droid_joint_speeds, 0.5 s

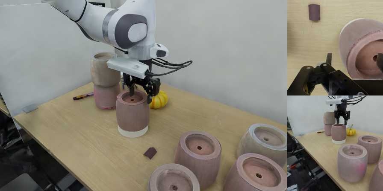R joints 3 3 -4 -124 3 128 -6, 547 -9 178, 0 3 -100, -3 100 3, 76. Camera 76 -368 556, 69 50 -52, 59 -81 0

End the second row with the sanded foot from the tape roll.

[0.00, 0.03, 0.00, -0.02, 0.00, 0.06, 0.00, 0.13]
